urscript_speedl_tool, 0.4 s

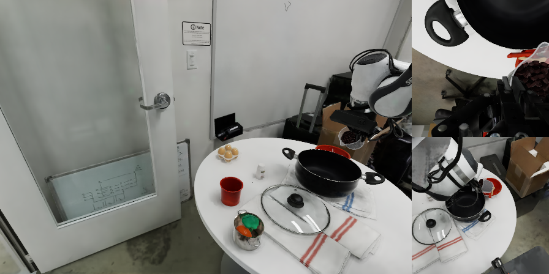R 622 364 705, 38 91 20, -47 0 88, 4. Camera 595, 1 46 89, 100 -2 0

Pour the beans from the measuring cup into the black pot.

speedl(in_tool([0.044, 0.003, -0.014, -0.01, -0.14, -0.03]), a=5)
rq_move(254)
